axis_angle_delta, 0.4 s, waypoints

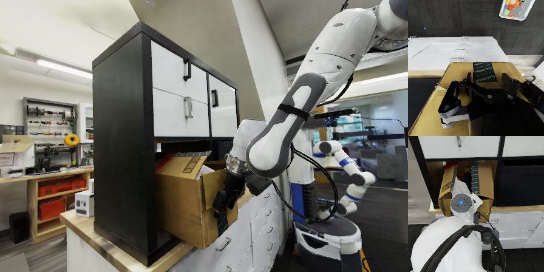R 650 18 110, 40 -3 -92, 5 100 -1, 88. Camera 367 522 356, 57 -82 6, -82 -57 -5

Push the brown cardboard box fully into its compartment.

position: 4.0 0.1 0.0; rotation: 0.27 -0.92 0.29 1.7; gripper: 8.8
